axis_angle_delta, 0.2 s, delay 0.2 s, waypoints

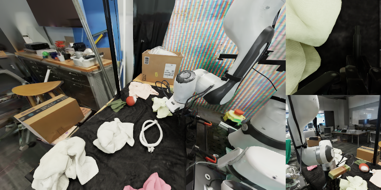R 322 -36 29, -10 -33 -94, -97 -18 17, 7. Camera 330 459 481, 41 -71 -57, -86 -52 3

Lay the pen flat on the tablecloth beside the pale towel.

position: 0.1 0.1 -0.9; rotation: 0.77 -0.61 -0.20 1.7; gripper: 2.2
